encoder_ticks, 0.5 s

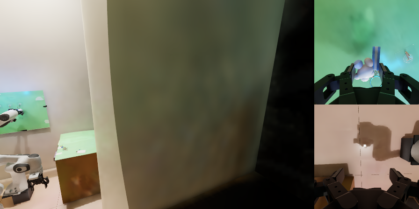R joints -1 -41 0 -154 -1 112 45, 324 -259 432, -2 -1 -100, -100 2 2, 85. L joints -5 -65 -10 -118 85 76 110, 66 429 1004, 1 100 -6, -88 4 48, 44. Camera 803 -1714 1476, 41 88 -24, 91 -42 0
2037,1583,2043,300,2039,3320,2564,85,1995,1306,1937,708,3017,2912,3304,44

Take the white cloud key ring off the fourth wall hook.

2037,1583,2043,300,2039,3320,2564,85,2051,1416,1881,828,2846,2769,3231,4
